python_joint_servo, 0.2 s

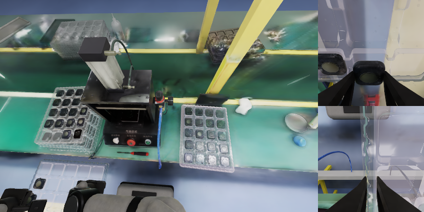R joints -60 14 -96 -104 -38 2 -68, 254 91 69, -1 -1 -100, 1 100 -1, 12. L joints -43 98 -88 -134 -23 40 -41, 199 368 88, -1 25 -97, -100 0 1, 38. Camera 350 -176 671, 43 7 -90, 6 -100 -5
right.servo_j([-1.043, 0.248, -1.678, -1.807, -0.671, 0.038, -1.178])
right.gripper.move(0.012)
left.servo_j([-0.749, 1.706, -1.534, -2.332, -0.402, 0.697, -0.711])
left.gripper.move(0.038)

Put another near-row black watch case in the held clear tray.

right.gripper.move(0.000)
left.servo_j([-0.736, 1.691, -1.533, -2.318, -0.401, 0.705, -0.695])
left.gripper.move(0.025)
